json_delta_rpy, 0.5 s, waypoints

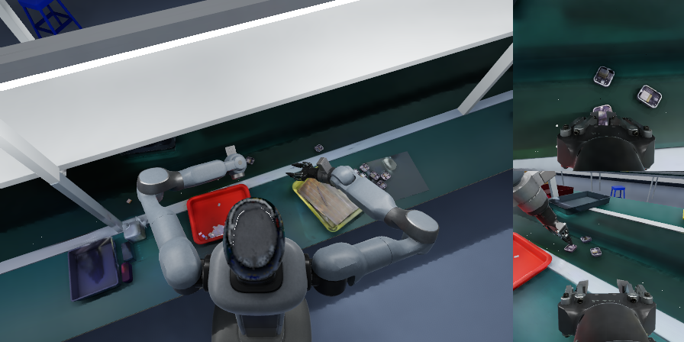R 549 -157 121, 47 67 -57, 82 -58 0, 53. L 604 129 35, 44 12 -89, 27 -96 0, 15. Camera -168 -18 1362, 50 2 -87, 0 -100 -2

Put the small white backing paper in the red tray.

{"right": {"position": {"x": 0.0, "y": 0.2, "z": 0.0}, "rotation": {"roll": -0.1, "pitch": -0.1, "yaw": 0.0}, "grip": 0.52}, "left": {"position": {"x": -2.2, "y": 3.9, "z": 0.7}, "rotation": {"roll": -0.1, "pitch": 0.0, "yaw": -34.8}, "grip": 0.14}}
